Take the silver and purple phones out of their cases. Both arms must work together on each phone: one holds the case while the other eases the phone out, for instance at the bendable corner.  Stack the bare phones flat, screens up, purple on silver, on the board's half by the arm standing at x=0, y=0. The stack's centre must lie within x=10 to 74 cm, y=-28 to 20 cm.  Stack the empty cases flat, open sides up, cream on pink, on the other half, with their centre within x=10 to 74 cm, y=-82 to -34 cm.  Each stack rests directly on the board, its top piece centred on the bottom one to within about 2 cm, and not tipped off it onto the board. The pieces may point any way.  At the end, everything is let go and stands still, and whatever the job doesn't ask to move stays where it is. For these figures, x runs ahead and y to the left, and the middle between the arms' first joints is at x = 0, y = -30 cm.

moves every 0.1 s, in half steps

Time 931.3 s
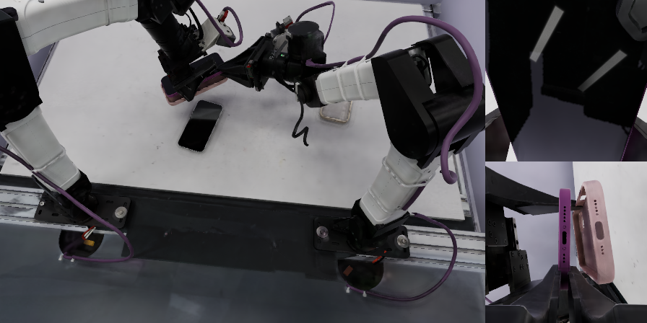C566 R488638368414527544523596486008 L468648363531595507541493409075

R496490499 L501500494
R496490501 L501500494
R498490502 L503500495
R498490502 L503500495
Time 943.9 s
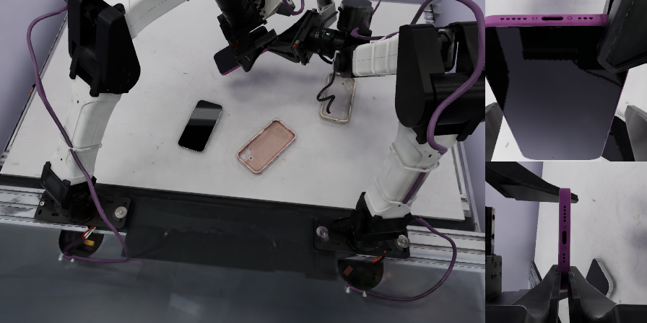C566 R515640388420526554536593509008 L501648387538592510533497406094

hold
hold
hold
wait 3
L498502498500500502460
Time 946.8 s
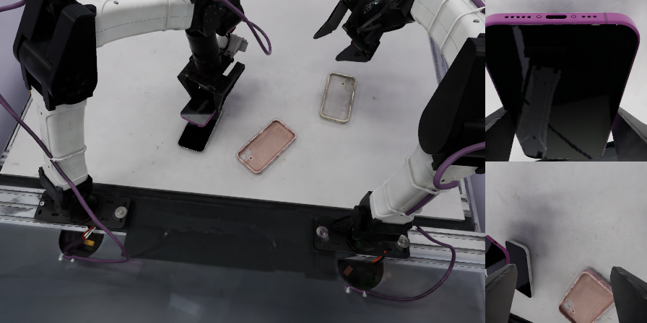C566 R551636381465582546580551469074 L478661357506600499587495451071

R634630454400476405517 L457546437494456522490
R604638460412472425518 L482524471500472510490
R578634463428474443507 L496510491503484504490
R547606450444478464505 L504500501504492501490
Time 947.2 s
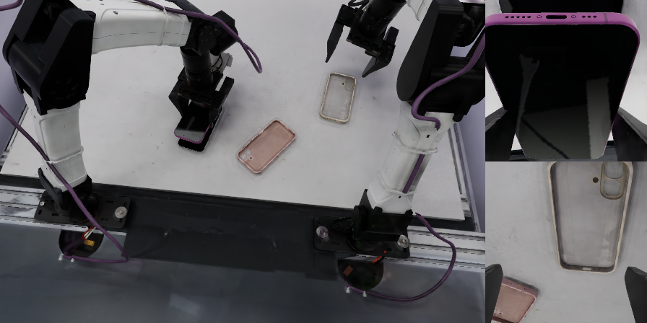C566 R565652381490598515592515464093 L473666351500600497593499465071

R527578450459484477500 L504500501
R515544461473488485500
R510528468480490490500
R508526468480492490500 L497502496
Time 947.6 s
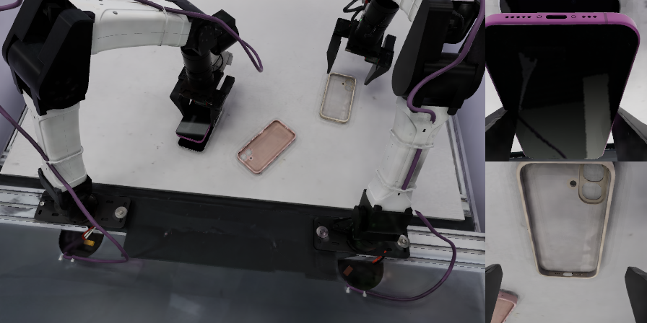C566 R567659379496600506594505468094 L474665352500600499594500466071

R504526469480494492500
R504526469480494492500
R504526469480494494500
R503526471480494494500
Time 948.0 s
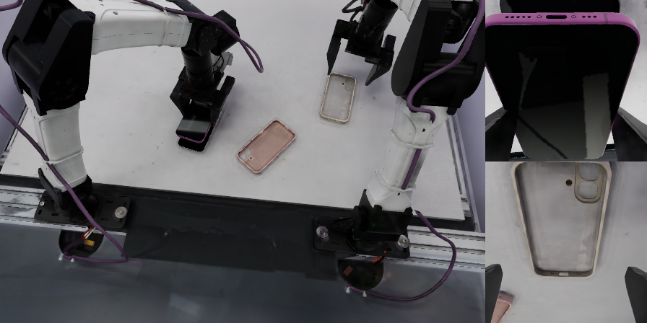C566 R568659378498600504595503469094 L474665352500600499594500466071

R501524475483496497500
R501514482487498498500
R500502492
R500496498
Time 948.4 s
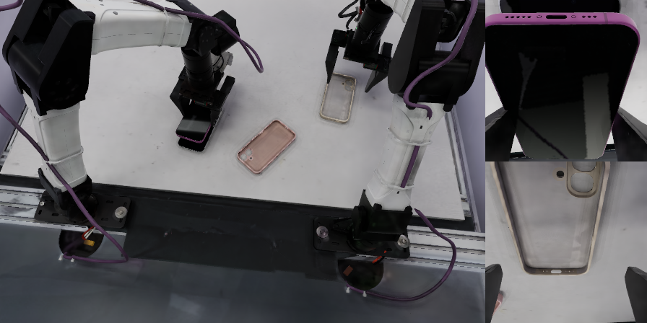C566 R568662375500600496596499471094 L474665352500600499594500466071

R500494502
R499496504
R499496504
R499496504
R501496504
R499496504
R499496504
R499496504
R499496504
R499498506 L505506503502500498490
R497498507 L507514507504500497490
R495502515504502499500 L505526503
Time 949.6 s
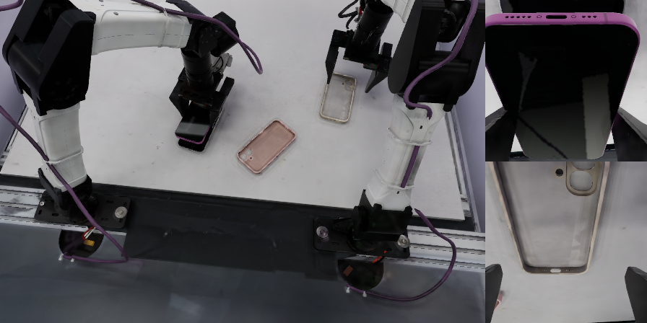C566 R568662375500600496596499471094 L473666351499600499594501466071

R492506522 L502534502502500498490
R492520530506500501500 L502536502
R491532536506500501500 L503530504500500500490
R494550532 L507522507
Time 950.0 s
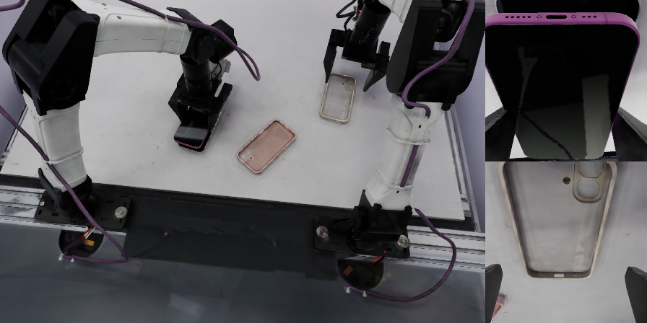C566 R567664376500600497596499471094 L472669350498600498594501466071

R497560527 L510518508
R498558521502502500500 L507516507
R498556511 L507516507
R496552503 L507516505
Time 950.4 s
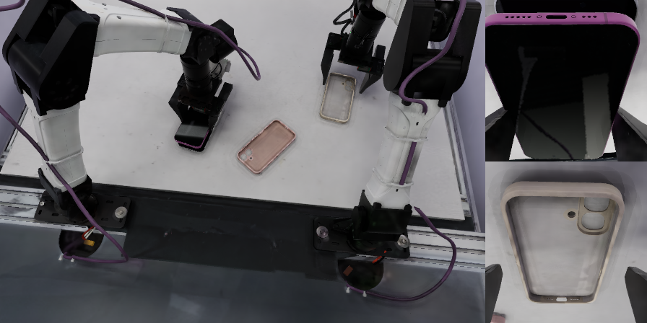C566 R567669379500600499596500471094 L473670350499600499594501466071

R498546498 L507516505
R498538500 L505516505
R498534500496502501500 L505510505
R498530498 L505504503
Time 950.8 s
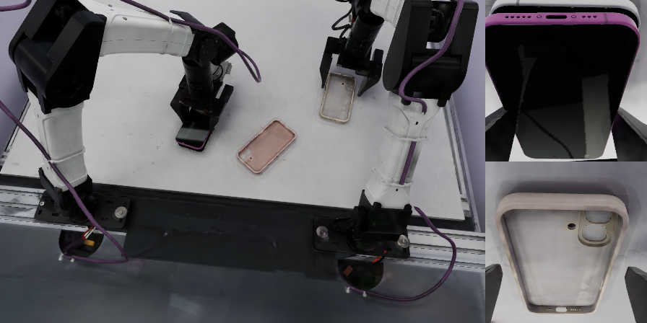C566 R567672379500600499596500471094 L473672351498600498594501466071

R498526498 L505498503
R498522498 L503496504
R498520500 L502496502
R498518500 L502496502
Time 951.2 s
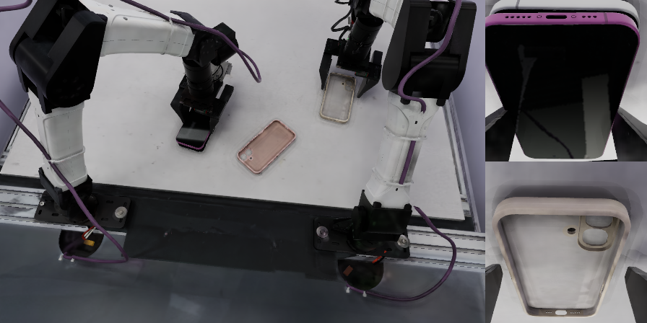C566 R567673378500600498596500471094 L473672351498600498594501466071

R498518500 L502496502
R498512500 L502496502
R498504502 L502496502
L502496502
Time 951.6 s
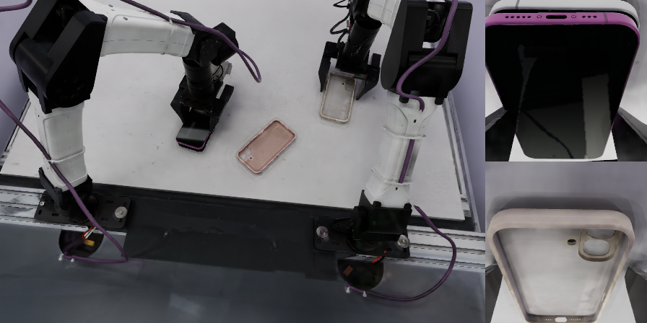C566 R567675378500600496596499471094 L473672351498600498594501466071

L502496502
hold
hold
R498500500502502500476 L498498500500500500525
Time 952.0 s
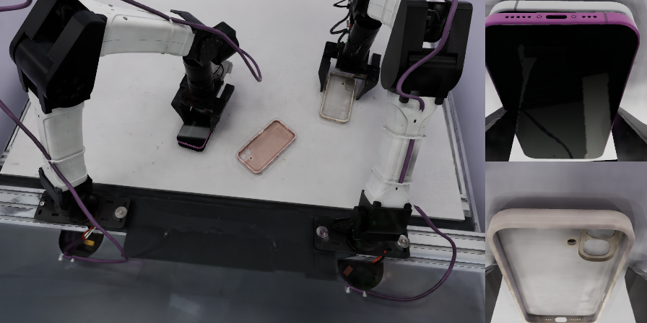C566 R567675378500600496596499471091 L473672351499600499594501466071

R498500500502502500476 L498498498500500500525
R498500500500502500460 L497500496500500500524
R500500500500500500460 L495500495498500502500
R499498494498500500460 L488492490496502503500
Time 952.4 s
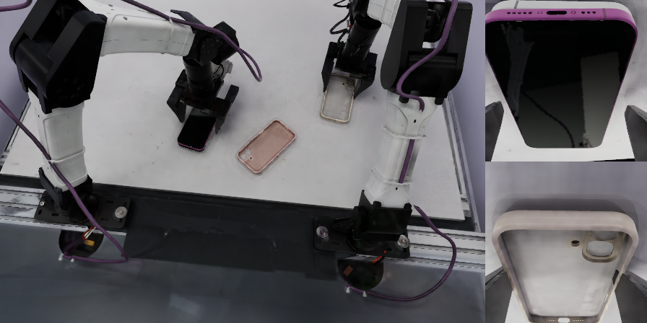C566 R567675378500600497596500470075 L474672351499600499594501466094

R500498490496500499460 L483484485493502505500
R498484488496502499490 L479458486493504505500
R497472486494506499490 L477434488493508505500
R475450486498510500490 L456408506496512503500
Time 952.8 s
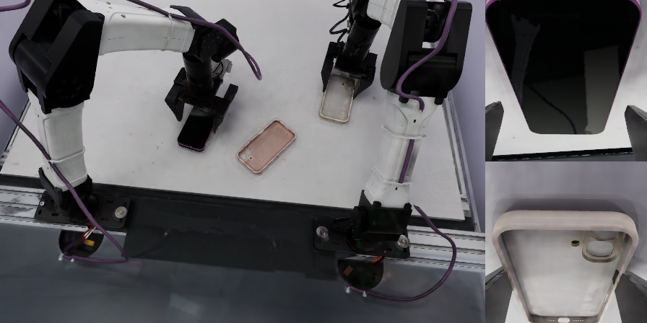C566 R566675378500600496595499469075 L473668350497600496593502464094

R457428488502514500490 L435388521500514498500
R414416476504516499490 L394384530498512498500
R381406462508518500490 L360390537496508501500
R360410441510518500490 L344402526494508501500
